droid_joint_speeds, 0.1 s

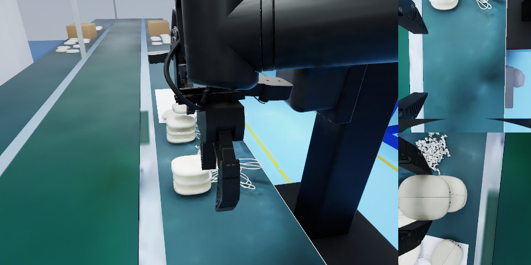R joints -92 -54 106 -127 -162 17 -73, 312 -136 109, 0 0 -100, 10 -100 0, 88. L joints -124 75 -126 -99 -11 -67 -76, 340 390 175, 1 3 -100, 1 100 3, 108. Camera 438 744 492, -17 -87 -47, -98 19 1

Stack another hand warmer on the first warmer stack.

[0.04, 0.07, -0.03, -0.03, -0.06, -0.31, -0.04, 0.31, 0.00, 0.00, 0.00, 0.00, 0.00, 0.00, 0.00, 0.00]
